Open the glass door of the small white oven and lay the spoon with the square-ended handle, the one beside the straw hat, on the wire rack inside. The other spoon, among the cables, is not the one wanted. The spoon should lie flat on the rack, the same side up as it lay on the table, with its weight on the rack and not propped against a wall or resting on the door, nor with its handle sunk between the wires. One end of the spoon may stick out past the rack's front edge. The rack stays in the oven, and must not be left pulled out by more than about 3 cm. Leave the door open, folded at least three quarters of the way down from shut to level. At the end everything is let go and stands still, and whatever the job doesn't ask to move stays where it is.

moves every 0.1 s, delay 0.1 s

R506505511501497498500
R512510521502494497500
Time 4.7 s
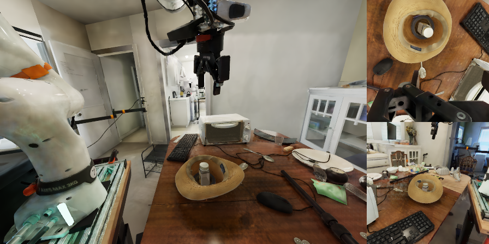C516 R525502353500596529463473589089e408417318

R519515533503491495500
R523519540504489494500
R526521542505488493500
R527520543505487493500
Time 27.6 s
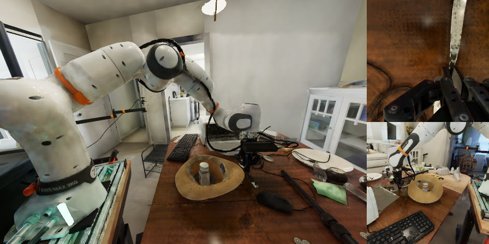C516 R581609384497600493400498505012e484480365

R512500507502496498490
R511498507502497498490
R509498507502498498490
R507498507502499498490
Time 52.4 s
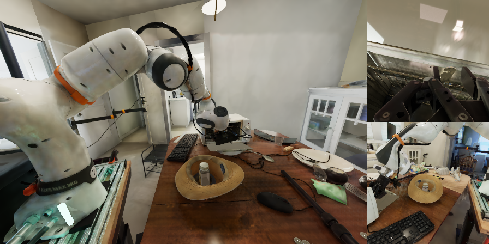C516 R566594455519575563403522502036e487477358

R500499500500500500466
R500500499500500500475
R500500499500500500484
R500500499500500500484
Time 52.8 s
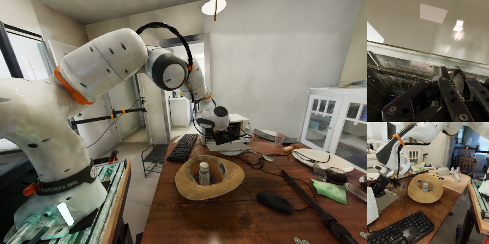C516 R566594455519575563403522502016e487477358

R500500500500500500484
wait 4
R500499499499499505490
R500499500499498510490
R500498500499498515490
R500498499499497518490
R499497498498497516490
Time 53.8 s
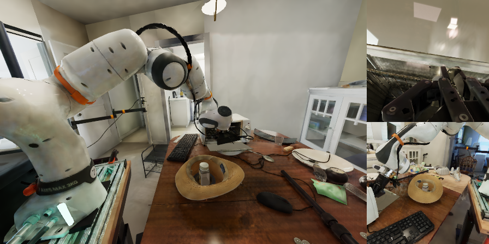C516 R567594455512576564401515501016e487477359

R498497498498498514490
R498498499498498510490
R496500500498499507490
R496502501497499505490
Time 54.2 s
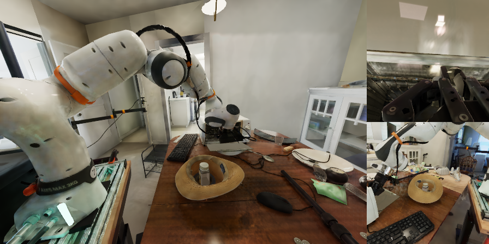C516 R567593454503576565400504500016e487478359

R496503500497499504490
R496503500497499503490
R497503500497499503490
R498502499498499502490
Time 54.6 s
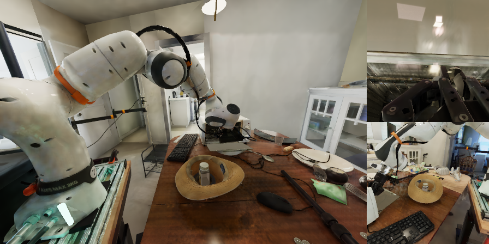C516 R567593455501577564400502500016e487478360

hold
hold
hold
hold
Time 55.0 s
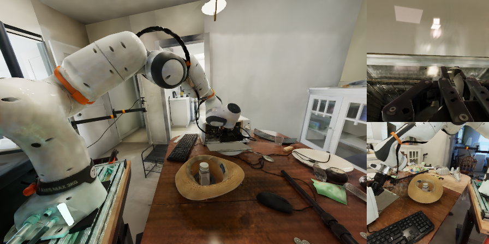C516 R567593454500578563400500499016e486478361

hold
hold
R500500500500500500524
R500500500500500500524
R500500500500500500524
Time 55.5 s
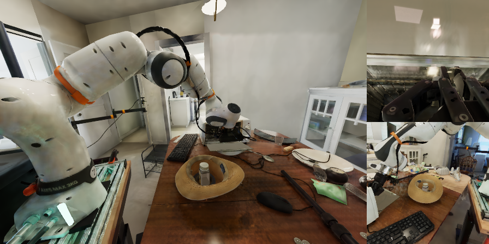C516 R567593454500578563400500499020e486478361

R500500500500500500516
R500500500500500500507
hold
hold
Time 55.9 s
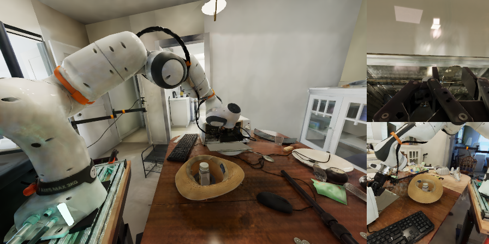C516 R567593454500578563400500499040e487477360

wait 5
R500494495
R500488490
R500481483
R499474478
R495465469
R491459463
R487453457
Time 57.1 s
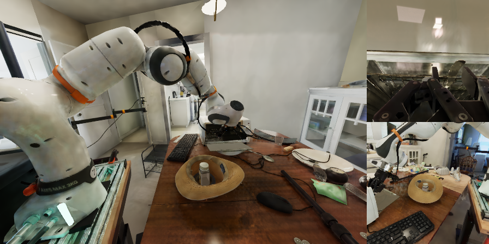C516 R570587449501578563400501501040e486472357

R485449454
R482451456
R480455459
R479469471
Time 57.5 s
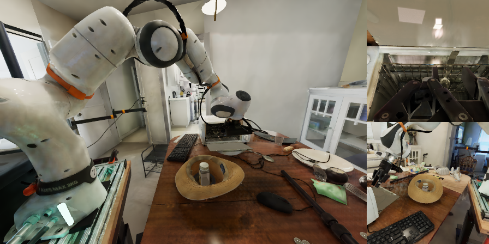C516 R572575438501578562400500501040e484462351

R479481482
R480490490
R482495495
R485495496
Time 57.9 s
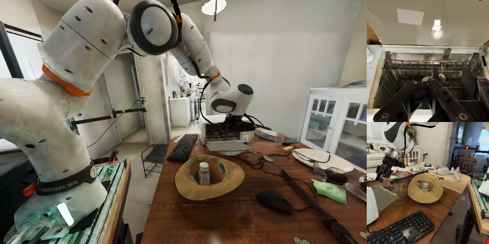C516 R569571434500579562400500500040e482456348

R489495496
R492496496
R496499497
R498501498
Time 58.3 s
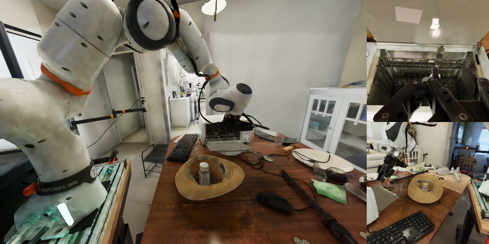C516 R567569434499578563400500499040e481454347

R501502500
R503502501
R504502502
R504501502
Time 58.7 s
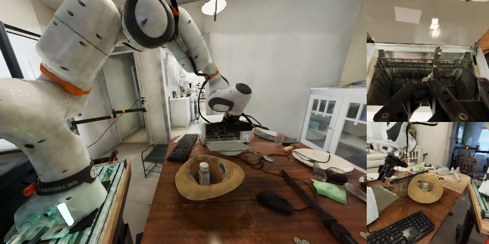C516 R566569433499578563400500499040e481453347

R503502502
R502502502
R502502502
R502502502
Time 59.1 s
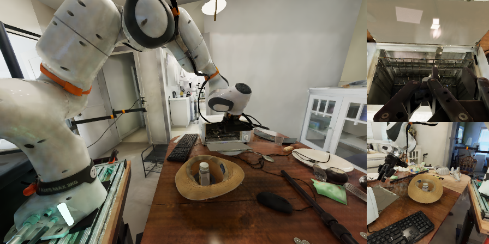C516 R566569433500578563400500499040e481453347

R502502502
R502502502
R502502502
R502501502
R502500502
R502500502
R502499501
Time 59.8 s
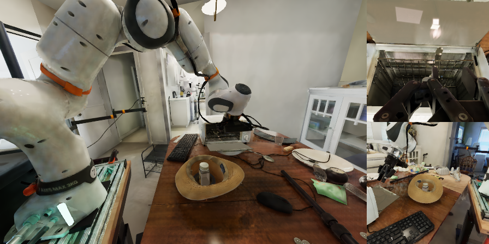C516 R566570433500578563400500499040e481454347

R502500501
hold
hold
hold
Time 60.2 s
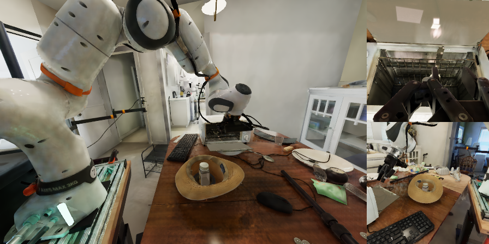C516 R567570434500578563400501499040e481454347

done
